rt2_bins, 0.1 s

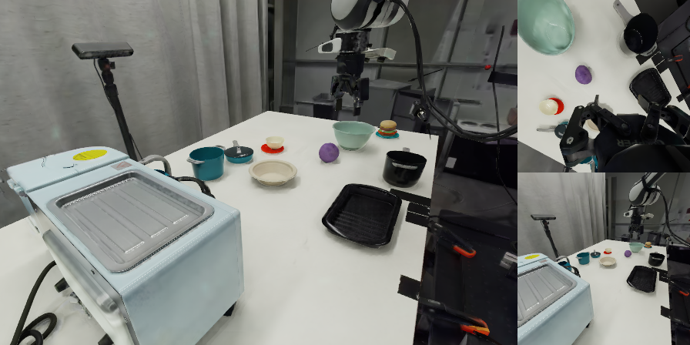R 499 -274 210, -8 2 -100, -77 63 7, 88. Camera 294 533 427, 48 -74 -47, -84 -54 -2

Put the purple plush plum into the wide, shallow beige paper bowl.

0 133 122 124 128 127 134 0
